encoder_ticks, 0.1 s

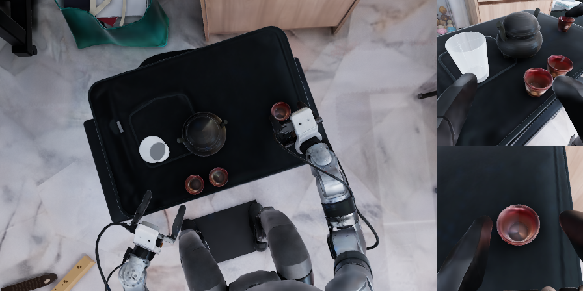R joints -19 -21 -4 4 12 41 11, 377 -206 774, 82 8 -57, 14 -99 6, 62. L joints 12 39 -9 0 -29 -10 -31, 264 139 793, 73 -62 -27, -63 -77 6, 69. Camera 248 15 1748, 11 -4 -99, -31 -95 0
1827,1812,2002,2094,2187,2519,2171,62,2182,2496,1950,2044,1713,1931,1690,69

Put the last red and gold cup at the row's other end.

1808,1826,2015,2178,2174,2459,2175,62,2182,2496,1950,2044,1713,1931,1690,69
